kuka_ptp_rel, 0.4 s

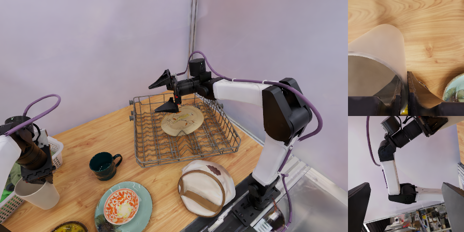R joints -1 96 72 6 -66 88, 404 -140 303, 40 91 -14, -28 -2 -96, 83. L joints -8 112 103 -62 -5 0, 414 264 146, 33 4 -94, -11 -99 -8, 5. Camera -47 89 684, 60 -41 -68, -57 -82 0

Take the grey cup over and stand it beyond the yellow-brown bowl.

R: GRIP(83.9)
L: PTP_REL {A1 0.35, A2 -0.26, A3 -2.84, A4 2.39, A5 0.85, A6 0.68}
L: GRIP(0.0)
